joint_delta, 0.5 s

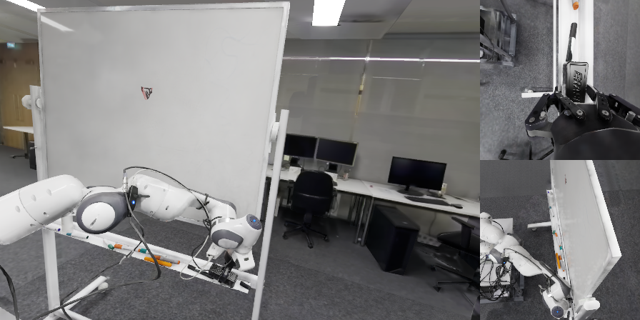R joints -39 63 -11 -58 36 109 24, 585 -470 24, 19 35 -92, 97 5 22, 64. Camera -185 -739 702, 93 30 -20, 33 -94 11

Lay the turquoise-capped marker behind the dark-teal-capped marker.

R491470491502495464504499
